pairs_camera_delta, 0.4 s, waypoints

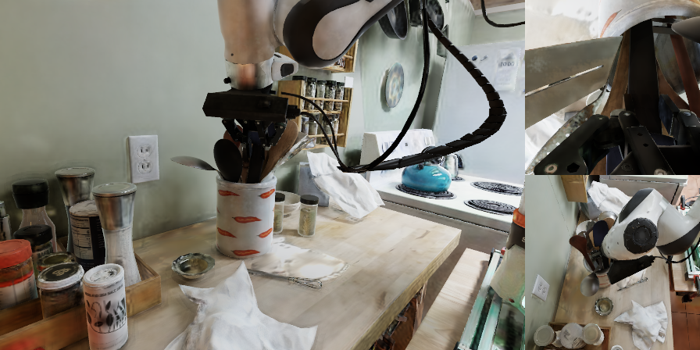R -13 -51 652, 5 73 68, -97 -13 21, 30. Camera 338, 5 -97 -23

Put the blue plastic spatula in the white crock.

position x=-9 y=+14 z=-1 rotation rx=+0.0 ry=-0.2 rz=+0.7 grip=-30
